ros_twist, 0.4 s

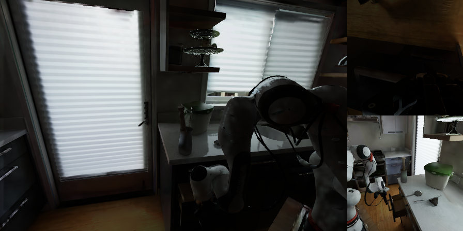R 373 134 -235, 1 -33 -95, 38 88 -30, 0. Camera 57 620 475, 76 -58 -29, -60 -80 3

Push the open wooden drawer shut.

twist: {linear: {x: 0.144, y: -0.067, z: -0.001}, angular: {x: -0.15, y: -0.22, z: 0.10}}
gripper: {position: 0.000}
